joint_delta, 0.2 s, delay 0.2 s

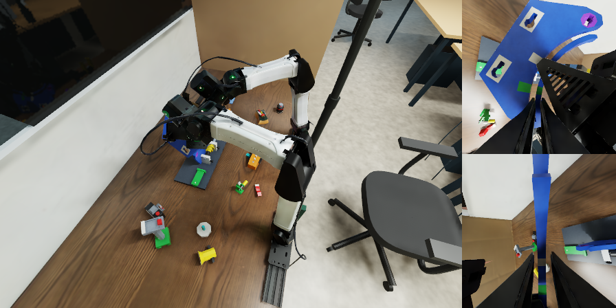R joints 32 106 97 -31 -11 60, 432 61 252, 53 55 -64, -15 -68 -71, 25. L joints -14 97 97 -59 28 -42, 381 73 265, 34 -56 -76, 21 -74 64, 9. Camera 117 508 782, 19 -59 -79, -95 -31 0

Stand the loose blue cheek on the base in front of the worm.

R500499496510506501501 L500500500500500500491
